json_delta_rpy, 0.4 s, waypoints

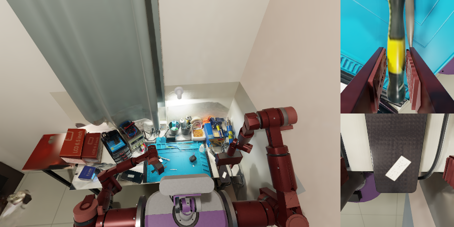R 340 -345 67, -10 0 -100, 5 -100 0, 88. L 368 154 51, -1 1 -100, -84 -55 0, 17. Camera -100 40 1159, 68 -1 -74, -5 -100 -3

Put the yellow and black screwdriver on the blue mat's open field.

{"right": {"position": {"x": 2.3, "y": -0.5, "z": 0.1}, "rotation": {"roll": 0.1, "pitch": -0.1, "yaw": 0.0}, "grip": 0.93}, "left": {"position": {"x": 0.1, "y": -3.3, "z": 11.3}, "rotation": {"roll": -0.2, "pitch": -0.3, "yaw": -0.1}, "grip": 0.00}}
